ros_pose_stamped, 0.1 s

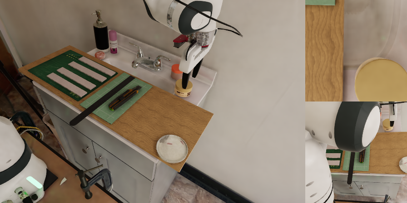R 570 -253 78, 0 0 -100, 100 -2 0, 82. Camera -36 -420 533, 63 34 -70, 53 -85 7
pose: {position: {x: 0.5700, y: -0.2530, z: 0.0779}, orientation: {x: -0.714, y: -0.700, z: 0.001, w: 0.002}}
gripper: {position: 0.0817}

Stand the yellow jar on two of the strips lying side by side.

pose: {position: {x: 0.5712, y: -0.2475, z: 0.0722}, orientation: {x: -0.715, y: -0.699, z: 0.000, w: 0.002}}
gripper: {position: 0.0822}
